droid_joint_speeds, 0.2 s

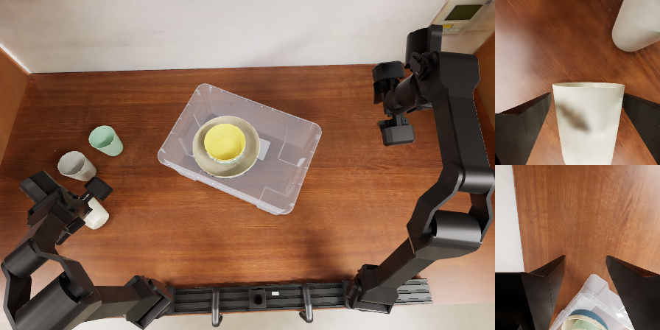R joints -9 111 109 -72 0 77, 424 -313 215, 28 -5 -96, -96 -8 -28, 50. L joints 43 94 44 -15 -3 -8, 244 486 37, 27 33 -91, 78 -63 0, 85. Camera 66 28 794, 36 -1 -93, -3 -100 0

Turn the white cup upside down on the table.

[0.00, 0.00, 0.00, 0.00, 0.00, 0.00, 0.43, -0.07, -0.27, -0.43, 0.39, -0.06, -0.04, 0.01]
